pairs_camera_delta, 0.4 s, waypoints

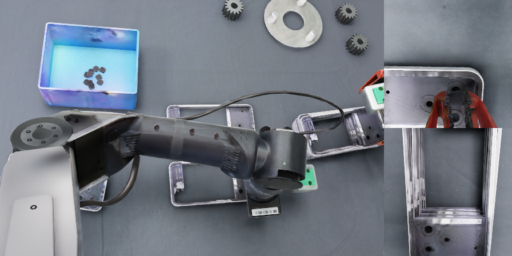R 334 -24 698, -35 35 87, -18 -94 30, 93. L 111 111 703, 2 31 95, 9 95 -31, 9. Camera 696, 17 -33 -93

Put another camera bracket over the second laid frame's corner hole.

R: position x=+3 y=+0 z=+0 rotation rx=-0.1 ry=+0.2 rz=+0.3 grip=+1 | L: position x=-1 y=+1 z=+1 rotation rx=-0.1 ry=+0.0 rz=-0.1 grip=+15
